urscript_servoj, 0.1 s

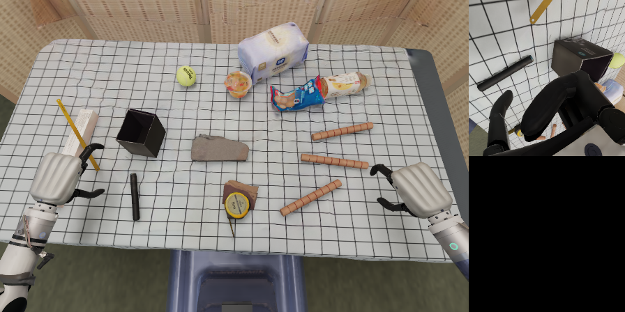R joints 12 -66 -5 -87 -98 80 5, 296 -342 141, 21 42 -88, 89 28 35, 56, tips -9 83 130, -20 131 146, -22 77 84, -37 81 73, -51 82 59. L joints -11 -79 1 -78 91 86 6, 333 350 146, 40 -46 -79, 87 -6 48, 101, tips 0 63 143, 11 156 147, 16 79 82, 31 83 70, 47 86 60. Camera 142 7 739, 36 1 -93, 1 -100 -1
servoj([0.2029, -1.1573, -0.0856, -1.5242, -1.7071, 1.3876, 0.0798]) # right
rq_move(113) # right
set_thumb([-0.009, 0.083, 0.130]) # right
set_index([-0.020, 0.131, 0.146]) # right
set_middle([-0.022, 0.077, 0.084]) # right
set_ring([-0.037, 0.081, 0.073]) # right
set_little([-0.051, 0.082, 0.059]) # right
servoj([-0.1850, -1.3774, 0.0161, -1.3592, 1.5843, 1.5096, 0.1094]) # left
rq_move(0) # left
set_thumb([0.000, 0.063, 0.143]) # left
set_index([0.011, 0.156, 0.147]) # left
set_middle([0.016, 0.079, 0.082]) # left
set_ring([0.031, 0.083, 0.070]) # left
set_little([0.047, 0.086, 0.060]) # left

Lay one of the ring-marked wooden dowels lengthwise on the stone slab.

servoj([0.2683, -1.1647, -0.0963, -1.5808, -1.6756, 1.2821, 0.0571]) # right
rq_move(131) # right
set_thumb([-0.009, 0.084, 0.128]) # right
set_index([-0.020, 0.129, 0.146]) # right
